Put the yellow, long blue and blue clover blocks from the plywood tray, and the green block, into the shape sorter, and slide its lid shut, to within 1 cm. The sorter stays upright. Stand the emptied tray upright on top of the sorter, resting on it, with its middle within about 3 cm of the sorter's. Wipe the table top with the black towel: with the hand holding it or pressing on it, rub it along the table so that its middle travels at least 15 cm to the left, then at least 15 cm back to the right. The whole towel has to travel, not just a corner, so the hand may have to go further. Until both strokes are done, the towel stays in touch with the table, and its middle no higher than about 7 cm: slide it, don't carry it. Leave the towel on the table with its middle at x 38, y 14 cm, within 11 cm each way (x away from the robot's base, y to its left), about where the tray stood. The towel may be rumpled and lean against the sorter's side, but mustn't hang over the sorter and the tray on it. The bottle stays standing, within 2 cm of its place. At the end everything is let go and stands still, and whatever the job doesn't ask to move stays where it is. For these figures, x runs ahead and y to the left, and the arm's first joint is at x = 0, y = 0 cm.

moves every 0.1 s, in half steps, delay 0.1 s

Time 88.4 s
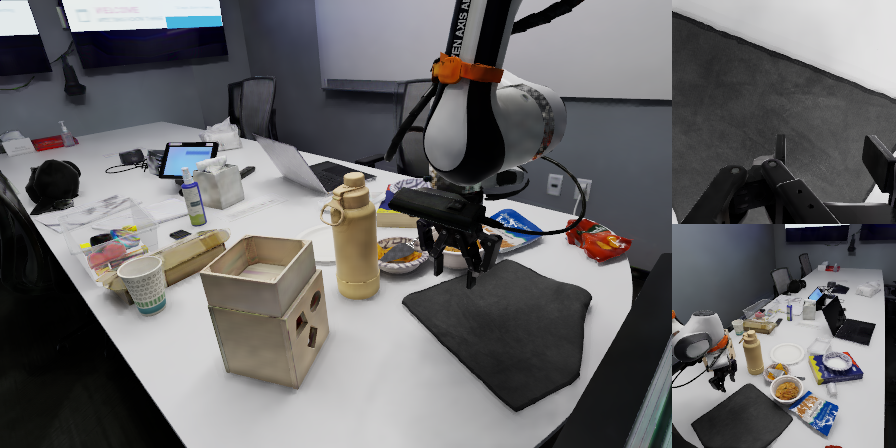C524 R547599392500600501432499574059e576435355

R624606555497528499500
R606596547498526501500
R590588540496524502500
R559570532497518503500
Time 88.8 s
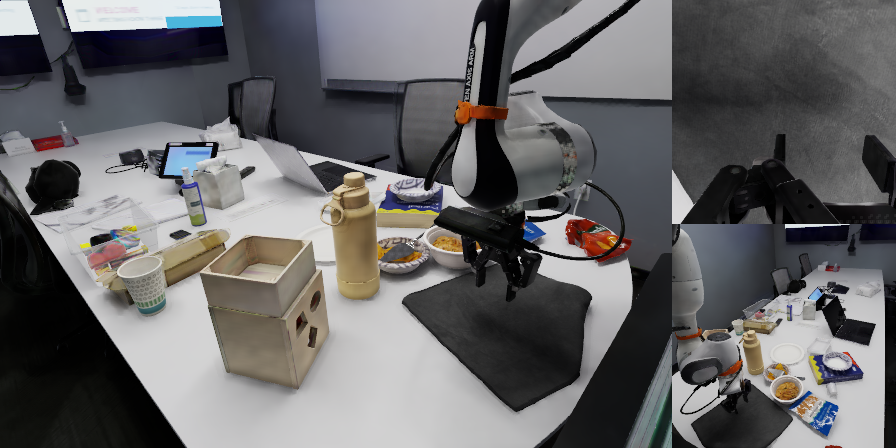C524 R569613400501600501445500583059e579445376

R532556526497512503500
R508538518499506503500
R492524512
R484514509
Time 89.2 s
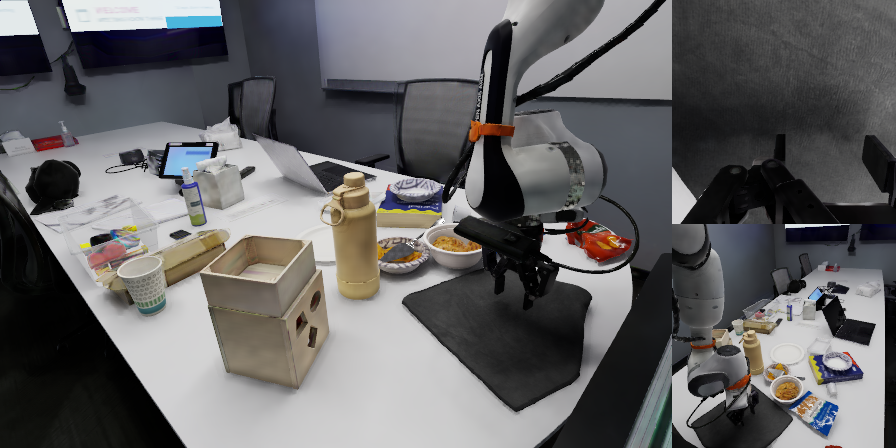C524 R575618402501600500450501586059e583451386

R483510507
R488508507
R490508508
R492508506
